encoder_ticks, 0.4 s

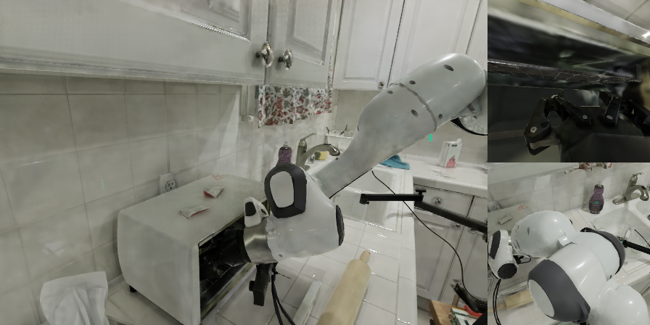R joints -24 27 31 -108 -154 162 142, 754 87 94, 90 3 -43, -6 100 -4, 88. Camera 484 503 471, 31 -90 -29, -94 -34 4
1776,2352,2404,823,293,3891,3662,88

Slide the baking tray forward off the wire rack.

1783,2369,2398,831,302,3902,3633,88
